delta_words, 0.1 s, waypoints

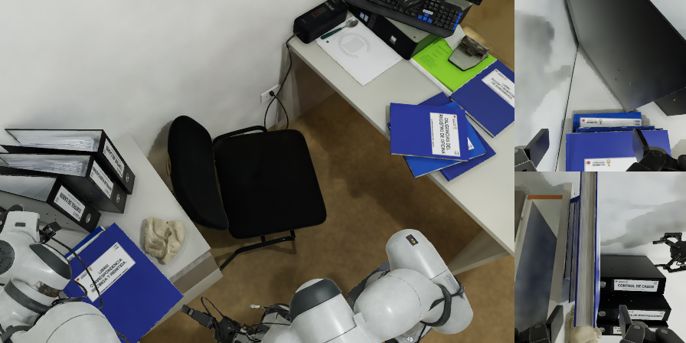R -219 1319 93, -90 1 44, -1 -100 1, 64. L -600 1106 251, -28 91 30, 74 1 68, 89. Camera 1358, 0 92 39, 100 0 0

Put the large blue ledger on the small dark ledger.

R left 16 down 6 near 16 tipaway 1 ccw 3 open 1 L up 1 near 1 tipaway 0 open 1
